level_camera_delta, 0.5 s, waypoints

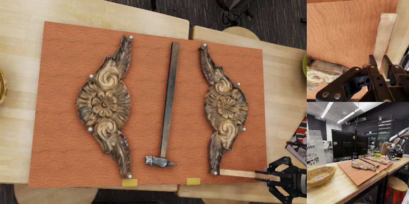R 496 638 -131, -42 91 2, -10 -3 -99, 17. Camera 732, 24 96 13, 97 -24 0

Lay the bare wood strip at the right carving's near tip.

R513506499503492503483
